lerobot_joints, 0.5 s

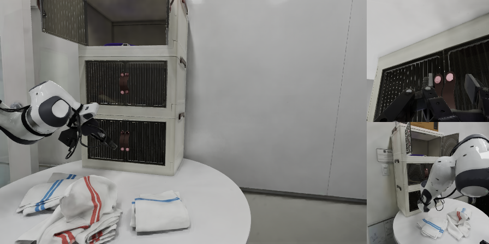R joints 57 72 -50 -98 36 175 42, 761 76 140, 59 -40 -70, 57 82 0, 45. Camera 47 -354 347, 98 16 -12, 16 -99 3
{"j1.pos": 57.4, "j2.pos": 72.1, "j3.pos": -50.0, "j4.pos": -98.4, "j5.pos": 36.5, "j6.pos": 174.5, "j7.pos": 41.6, "grip.pos": 52}

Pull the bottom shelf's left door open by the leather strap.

{"j1.pos": 51.9, "j2.pos": 74.5, "j3.pos": -50.0, "j4.pos": -90.6, "j5.pos": 35.4, "j6.pos": 171.8, "j7.pos": 41.0, "grip.pos": 51}
